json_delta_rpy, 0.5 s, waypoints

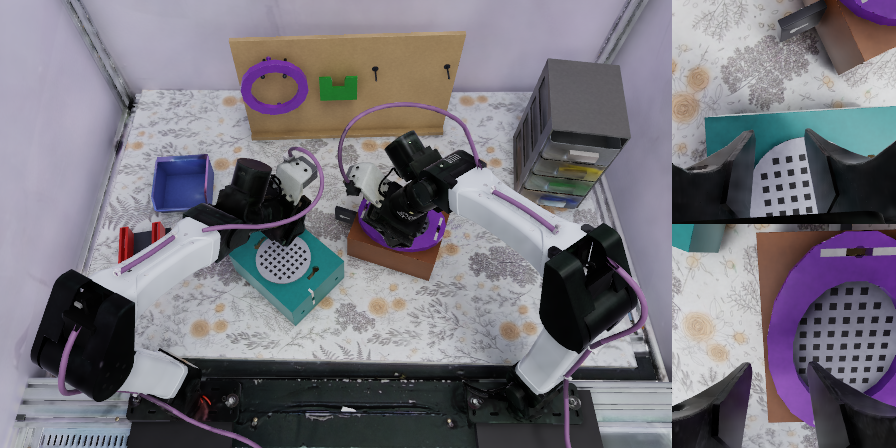R 290 -79 131, 16 43 -89, 94 -35 0, 43. L 318 113 126, 54 -51 -67, -68 -73 1, 38. Camera -173 12 972, 50 2 -87, 1 -100 -2

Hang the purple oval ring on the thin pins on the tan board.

{"right": {"position": {"x": 0.1, "y": -0.2, "z": -27.6}}, "left": {"position": {"x": 0.0, "y": 0.1, "z": -0.1}, "rotation": {"roll": 0.0, "pitch": -0.1, "yaw": -0.1}, "grip": 0.44}}
